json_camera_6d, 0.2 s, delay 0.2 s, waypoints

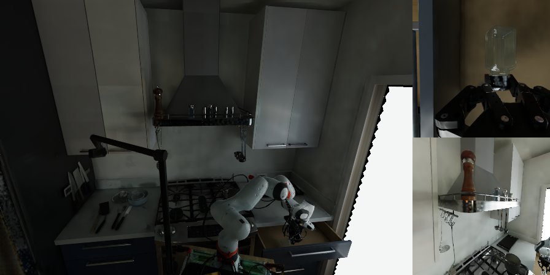R 651 791 1379, -28 93 21, -14 -26 96, 35. Camera 1051, 1 -96 -29
{"arm": {"position": [0.651, 0.791, 1.379], "rotation": [-0.949, -0.241, -0.205, -0.140, -0.261, 0.955], "gripper": 0.035}}

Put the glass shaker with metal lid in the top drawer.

{"arm": {"position": [0.659, 0.821, 1.399], "rotation": [-0.955, -0.227, -0.190, -0.121, -0.286, 0.950], "gripper": 0.000}}
